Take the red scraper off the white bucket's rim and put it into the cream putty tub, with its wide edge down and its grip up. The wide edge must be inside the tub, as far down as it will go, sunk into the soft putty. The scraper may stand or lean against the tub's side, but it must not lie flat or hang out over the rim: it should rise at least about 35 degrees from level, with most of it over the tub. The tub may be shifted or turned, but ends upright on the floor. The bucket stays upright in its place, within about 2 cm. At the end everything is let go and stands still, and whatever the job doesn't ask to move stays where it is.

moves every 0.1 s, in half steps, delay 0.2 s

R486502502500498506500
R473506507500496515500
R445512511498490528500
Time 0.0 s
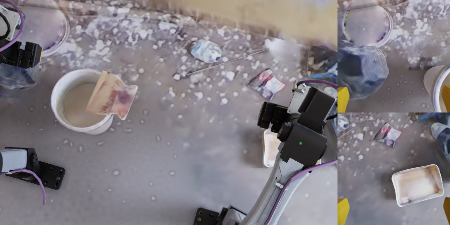C574 R569748316514587547596500472093 L400749366514587547596499473093

R417518516497486543500
R395522519495482552500
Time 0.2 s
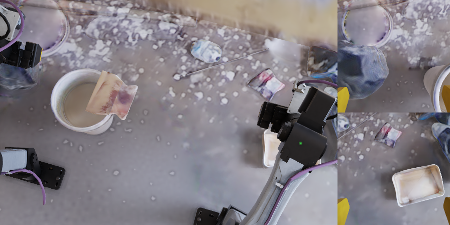C574 R568748316511587547596502473093 L400749366514587547596499473093

R387522515495482558500
R384522512494482561500
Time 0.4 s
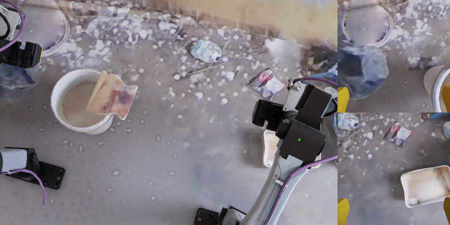C574 R564749318504588547597509476093 L400749366514587547596499473093

R383524510493484563500
R383524510491482564500
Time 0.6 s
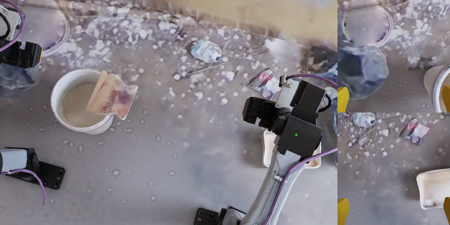C574 R555750321488587548596522482093 L400749366514587547596499473093

R383520510491482564500
R385516514493482563500
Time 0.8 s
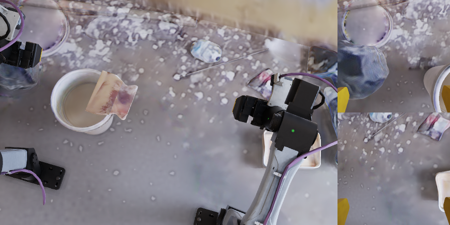C574 R548753322475586545593535486093 L400749366514587547596499473093

R386512517495482563500
R387508521498484561500
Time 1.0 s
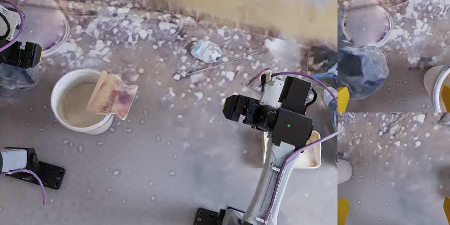C574 R541755322462583541588546489093 L400749366514587547596499473093

R388504525500484561500
R391502526500484561500
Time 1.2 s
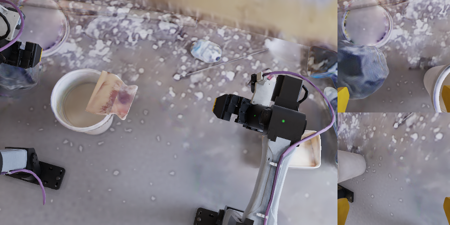C574 R533757323450578538582557491093 L400749366514587547596499473093

R391498528501484563500
R393496528501484563500
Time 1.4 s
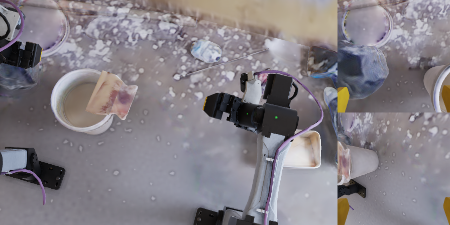C574 R526759325439571535574567494093 L400749366514587547596499473093

R393496528501482563500
R395492527501482563500
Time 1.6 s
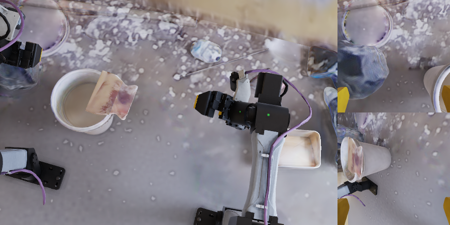C574 R518761326429563532565576495093 L400749366514587547596499473093

R396490529501482563500
R397488526504482564500
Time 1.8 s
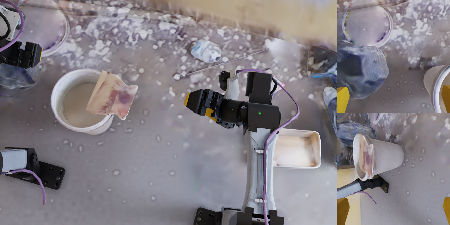C574 R511763328421554529555583497093 L400749366514587547596499473093

R398484528504480564500
R405480526504480560500
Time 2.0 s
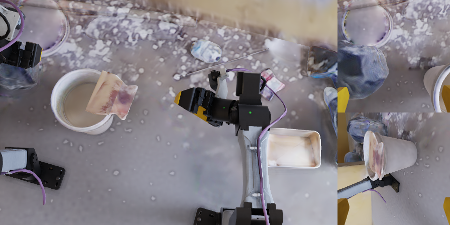C574 R504765329414543526544590497093 L400749366514587547596499473093

R418472526507482554500
R433466519509482548500
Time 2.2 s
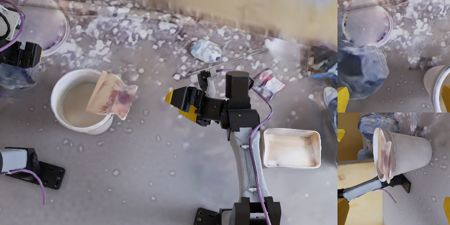C574 R496767331408532522532595496093 L400749366514587547596499473093

R456462512509486535500
R463462508511486528500
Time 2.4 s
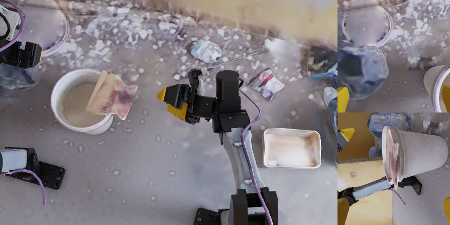C574 R491768333405522521521598496093 L400749366514587547596499473093

R465468503510486524500
R463482497507486523500
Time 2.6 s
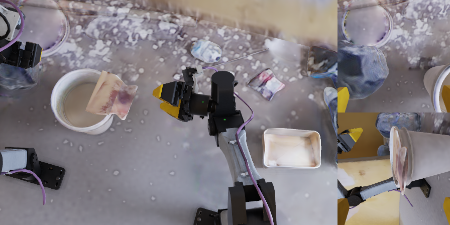C574 R489766335403515520515599498093 L400749366514587547596499473093

R468488493504486520500
R473486494505488517500
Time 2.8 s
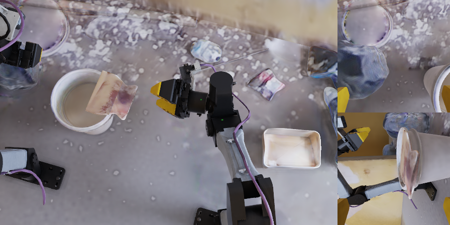C574 R486766336402510518510599499093 L400749366514587547596499473093

R477482493507490517500
R476488491507490515500
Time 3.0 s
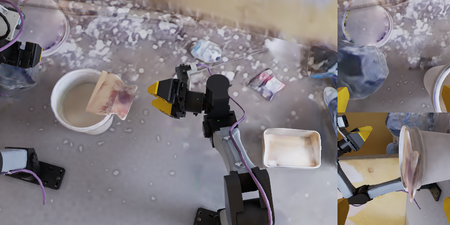C574 R485766336402506517506600498093 L400749366514587547596499473093

R476492491504490513500
R481492491505490509500
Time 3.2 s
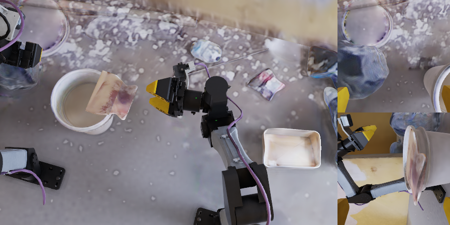C574 R483766337401503516503600499093 L400749366514587547596499473093

R489492491504492507500
R493494490504494505500
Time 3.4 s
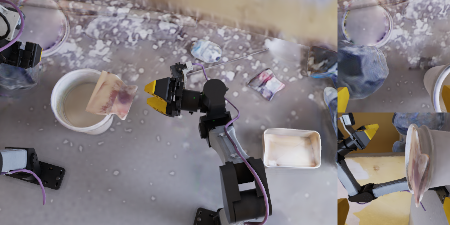C574 R482766337401500515500600499093 L400749366514587547596499473093

R494496489503494503500
R494502489501494502500
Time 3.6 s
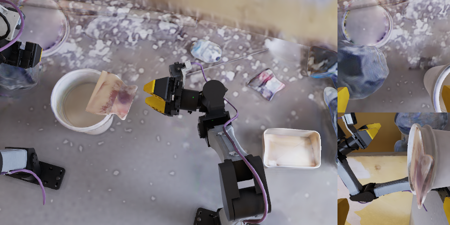C574 R482764337401499515499600501093 L400749366514587547596499473093

R494506489
R493506492
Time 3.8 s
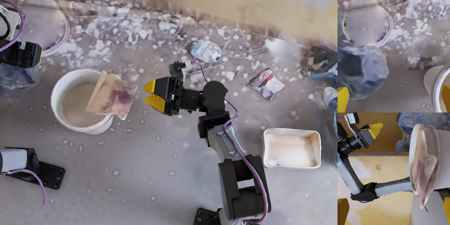C574 R482764337401498514498600501093 L400749366514587547596499473093

R496504493
R497500497
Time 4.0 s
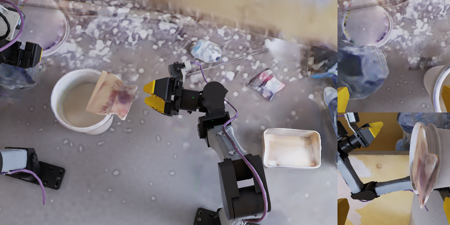C574 R481765336401498513498600501093 L400749366514587547596499473093

hold
hold
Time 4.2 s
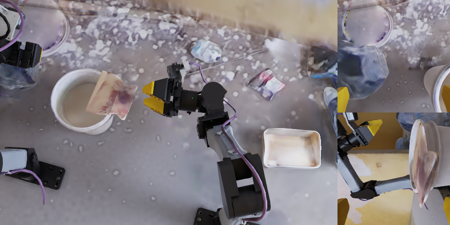C574 R481765336401498512498600501093 L400749366514587547596499473093

hold
R493512498
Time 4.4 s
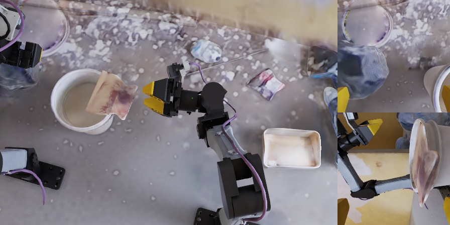C574 R481765336401498512498600501093 L400749366514587547596499473093

R484526497
R472542496499502496500
R464550499
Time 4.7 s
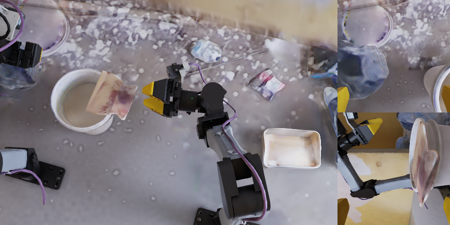C574 R480766335401498511498600501093 L400749366514587547596499473093

R475534506503506497500
R475530512506510498500
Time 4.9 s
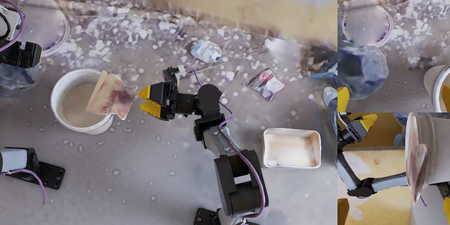C574 R477769333400499508499600498093 L400749366514587547596499473093

R476522516508512499500
R477518514508510499500
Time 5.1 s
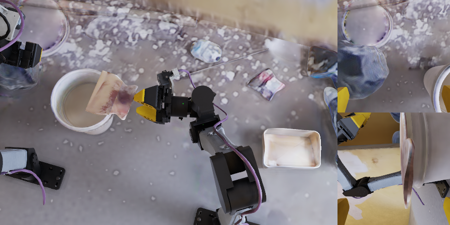C574 R474773333400500507500600497093 L400749366514587547596499473093

R477514514506510500500
R480506517506510500500
